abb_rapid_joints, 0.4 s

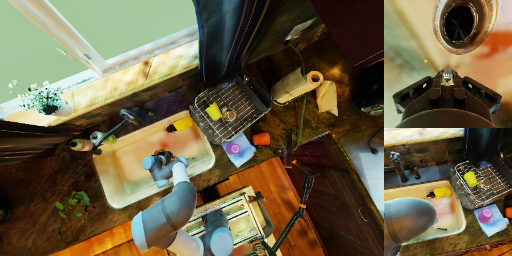R joints -172 -44 117 -151 -112 -60, 460 111 -195, -14 -39 -91, 94 -33 0, 23. Camera 462 -41 1032, 13 -5 -99, -40 -92 0
MoveAbsJ [-171.6,-43.7,116.8,-150.8,-111.5,-60.0], vmax, fine, tool0;
g_MoveTo 23.3;

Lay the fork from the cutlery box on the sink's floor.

MoveAbsJ [-171.7,-44.0,116.8,-150.6,-111.5,-60.0], vmax, fine, tool0;
g_MoveTo 0.2;
